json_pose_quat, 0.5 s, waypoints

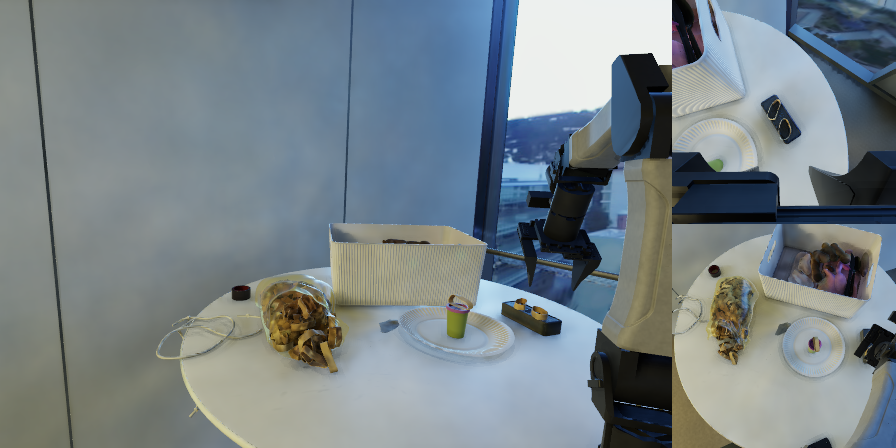R 191 -303 124, 27 -39 -88, -83 -56 0, 74. Camera -42 478 336, 74 -66 -16, -66 -75 3
{"arm": {"position": [0.191, -0.303, 0.124], "rotation": [0.113, 0.857, -0.453, 0.217], "gripper": 0.074}}

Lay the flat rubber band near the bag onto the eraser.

{"arm": {"position": [0.178, -0.282, 0.128], "rotation": [0.103, 0.862, -0.455, 0.199]}}
